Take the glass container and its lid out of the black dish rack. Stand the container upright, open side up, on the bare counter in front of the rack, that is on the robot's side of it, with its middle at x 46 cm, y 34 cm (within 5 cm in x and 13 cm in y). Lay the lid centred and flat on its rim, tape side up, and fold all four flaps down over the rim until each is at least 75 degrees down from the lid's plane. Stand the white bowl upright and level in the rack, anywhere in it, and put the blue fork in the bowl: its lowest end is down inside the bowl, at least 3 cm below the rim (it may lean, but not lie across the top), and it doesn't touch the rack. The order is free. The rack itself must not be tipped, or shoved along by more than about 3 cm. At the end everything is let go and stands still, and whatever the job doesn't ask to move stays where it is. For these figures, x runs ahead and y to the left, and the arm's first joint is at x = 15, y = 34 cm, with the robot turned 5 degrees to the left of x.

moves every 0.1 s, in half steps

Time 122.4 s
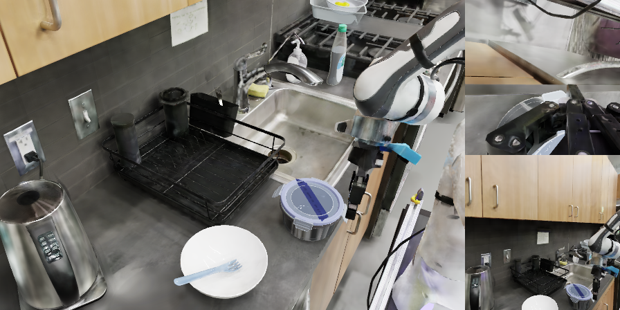C537 R564665409481586453470449419000e626520375

R509524528505502495500
R507522528505502495500
R507522528505502495500
R507522528505502497500
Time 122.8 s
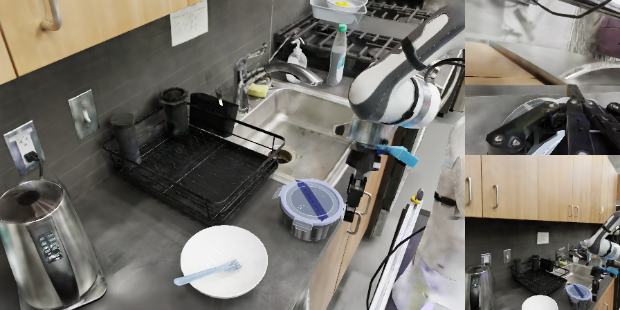C537 R563667410481586453470449419000e622519378

R509518528505502497500
R511514528505502497500
R511510527505502495500
R511508527505504497500
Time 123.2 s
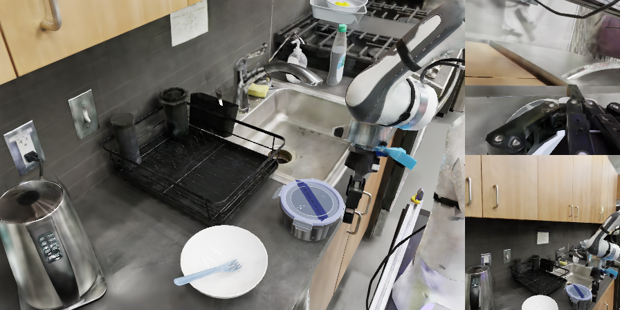C537 R563668410481586453470450419000e620519380

R510506524505504497500
R510506524505504497500
R508504522
R507504516
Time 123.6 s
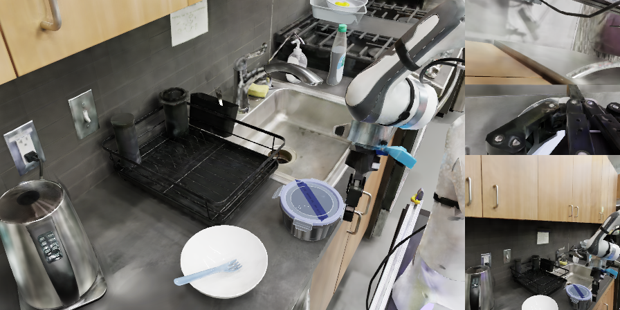C537 R564669412482587455468451419000e619519381

R504502509
hold
hold
R499500496
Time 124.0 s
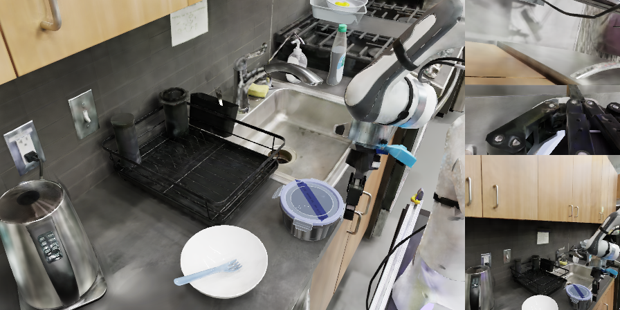C537 R565669413482588455468452419000e619519380

R499500496
R499500496
R499500496
R499500496
R499500496
R499500496
R499500496
R507486493
R518474489
R516440491
R509408494502500500500
R472416509511502498500
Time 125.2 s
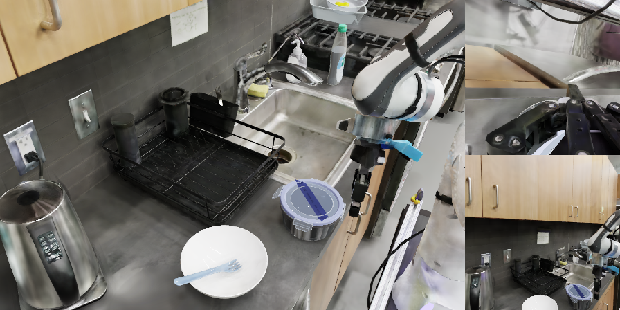C537 R566663412483587454469451418000e623519375

R443434524520504493500
R434460526522502490500
R430480528525500486500
R425494533527500485500
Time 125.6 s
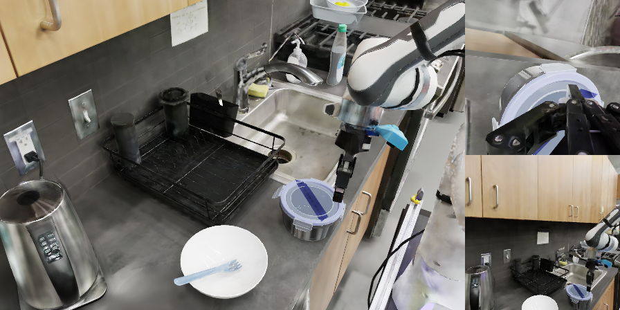C537 R555657416483592464468460414000e627521370

R424500535525502484500
R422504538526502482500
R421504542526502482500
R421504544526504482500
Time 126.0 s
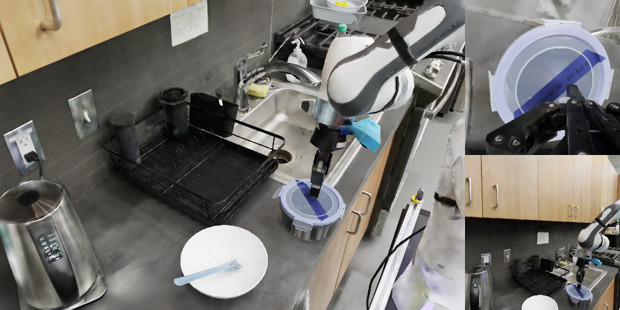C537 R544656419487596475467471410000e622519374

R418504546526504482500
R416506547526504482500
R418506546524504482500
R440508536517502485500
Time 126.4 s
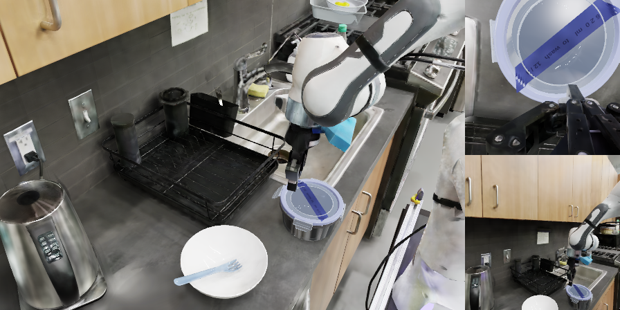C537 R531656425492599488465486407000e608516378

R447508531515502486500
R454508528514504488500
R454504526514504490500
R457504523514504490500
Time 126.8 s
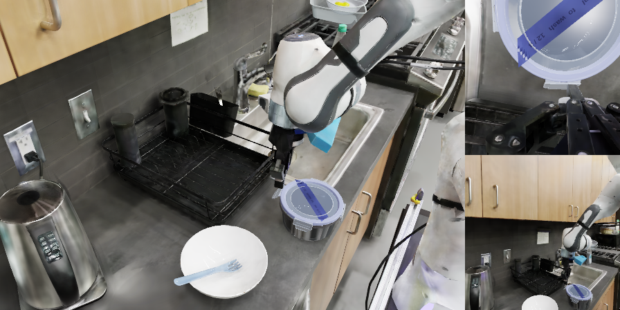C537 R524657428496600494464493407000e599515379

R463504522512502492500
R470504519510502492500
R479502516509502494500
R487508514507502493500
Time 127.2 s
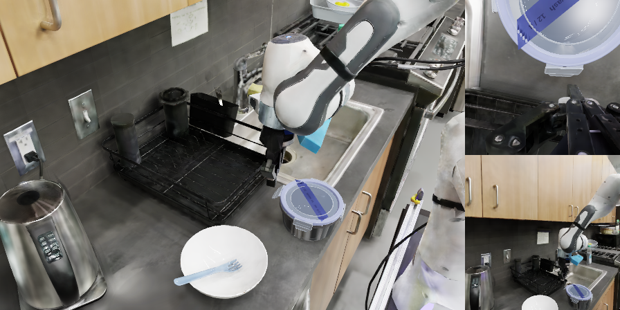C537 R520657429497600497464496407000e594515379

R492512509507502495500
R497518507507502495500
R497518506505500495500
R497514504505500495500
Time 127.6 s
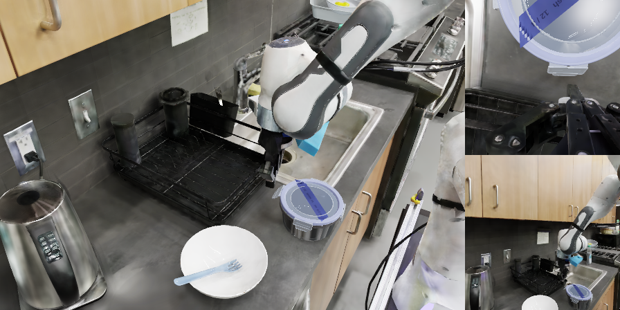C537 R520659430498600498464498407000e592515380

R498510502505500495500
R496506501
R496502501
R496502501
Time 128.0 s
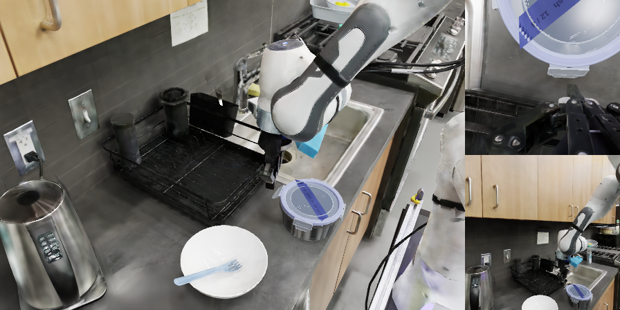C537 R520660430499600499464498407000e590515380

R496500501
R497500504
R499500504
R501500506
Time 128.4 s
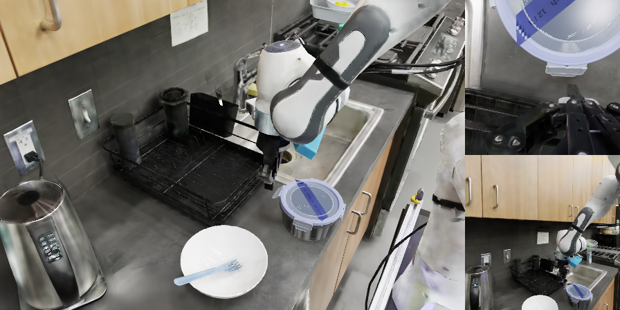C537 R520660430500600500464500407000e590515380

R501500506
R501500504
hold
hold
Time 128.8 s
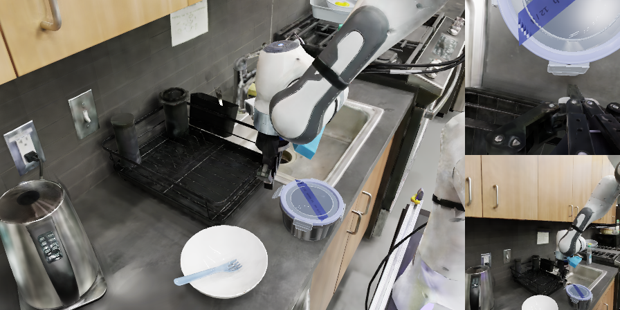C537 R519660430500600501464501407000e589515380

hold
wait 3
R504506499
R508514499
R511522498
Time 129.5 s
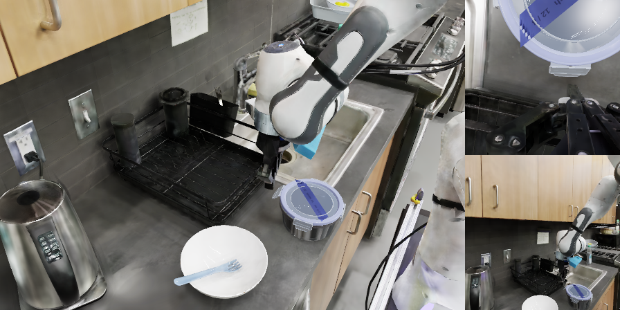C537 R520661431501600501463501407000e588515380

R511530498
R511532496
R512534492
R510530492
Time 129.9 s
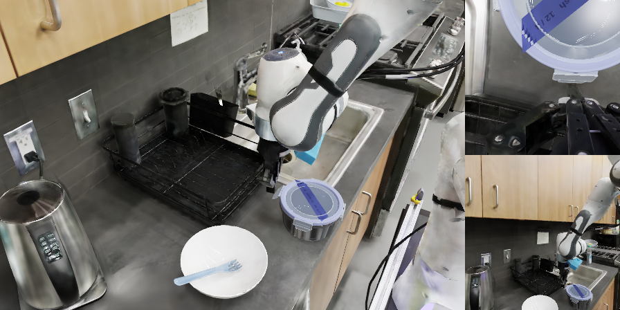C537 R521664431502600502463502407000e585516380

R508528489
R508522489
R508522487
R506522487
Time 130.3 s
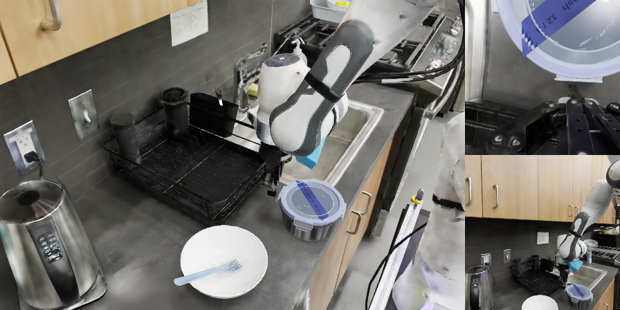C537 R522667431502600502463502407000e582516381

R506518487
R506518487
R505518487
R503514486
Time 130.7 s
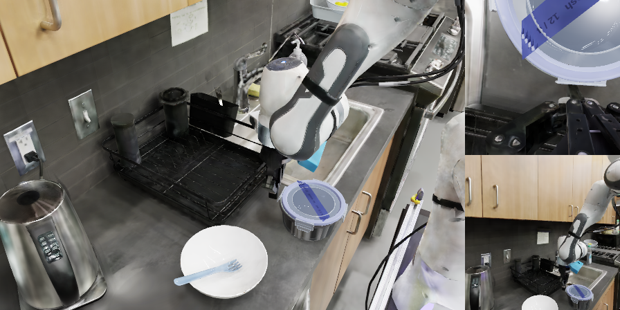C537 R523669431502600502463502407000e580517381

R503512486
R500508488
R500506488
R500504488
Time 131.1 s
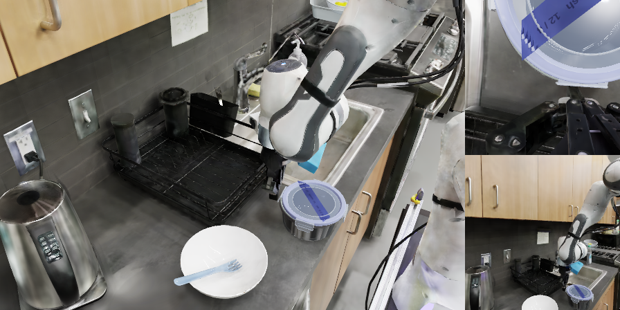C537 R523669431502600501463502407000e580517381

R500504488
R500504490
R501502494
hold
